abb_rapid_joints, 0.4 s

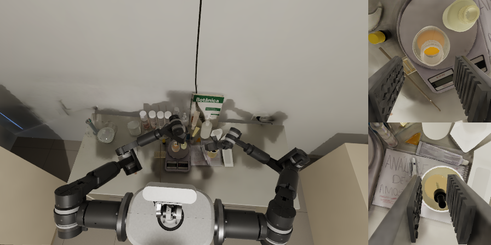R joints -37 61 32 -113 44 95 47, 485 -207 175, 40 14 -90, 32 -95 0, 21. L joints -132 -107 150 -80 -30 112 -43, 500 40 162, 0 1 -100, -45 -89 -1, 42. Camera -87 -42 1415, 50 2 -86, 7 -100 1
T_ROB_R: MoveAbsJ [-36.5,61.4,31.6,-113.3,44.2,95.2,47.4], vmax, fine, tool0;
T_ROB_R: g_MoveTo 20.9;
T_ROB_L: MoveAbsJ [-131.6,-106.5,150.1,-79.6,-30.2,112.4,-43.2], vmax, fine, tool0;
T_ROB_L: g_MoveTo 42.2;

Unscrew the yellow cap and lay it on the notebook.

T_ROB_R: MoveAbsJ [-33.3,54.6,24.9,-117.0,45.3,80.3,43.8], vmax, fine, tool0;
T_ROB_R: g_MoveTo 45.3;
T_ROB_L: MoveAbsJ [-135.4,-103.6,154.9,-79.6,-37.0,109.0,-16.2], vmax, fine, tool0;
T_ROB_L: g_MoveTo 49.7;
